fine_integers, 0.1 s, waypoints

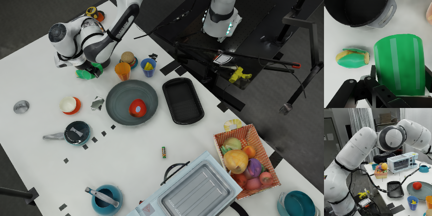R 645 -280 108, -21 -8 -98, -17 98 -4, 67. Camera 968 416 1081, -35 -29 -89, -63 77 0
64535,-27994,10840,2444,-29165,910,6683

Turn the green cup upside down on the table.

63955,-27060,12082,-3336,-31494,75,2702
